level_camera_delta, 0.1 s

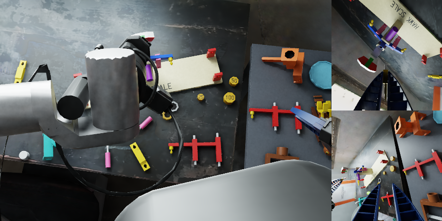R 282 701 197, -51 57 65, 59 78 -22, 24. L -84 659 318, -4 80 60, -65 43 -62, 9. Camera 869, 0 96 29, 100 0 0

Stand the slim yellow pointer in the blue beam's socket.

R500500500500500500501 L511502506499511511491
